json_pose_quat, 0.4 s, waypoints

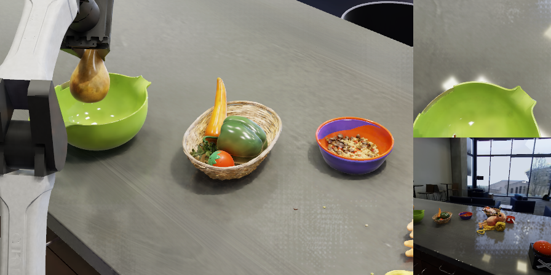R 387 345 201, 55 50 -67, 67 -74 0, 30. Camera -253 -621 791, 57 61 -55, 73 -69 0
{"arm": {"position": [0.387, 0.345, 0.201], "rotation": [0.146, -0.853, -0.328, -0.379], "gripper": 0.030}}

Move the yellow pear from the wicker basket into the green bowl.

{"arm": {"position": [0.414, 0.374, 0.191], "rotation": [0.148, -0.852, -0.329, -0.380], "gripper": 0.000}}
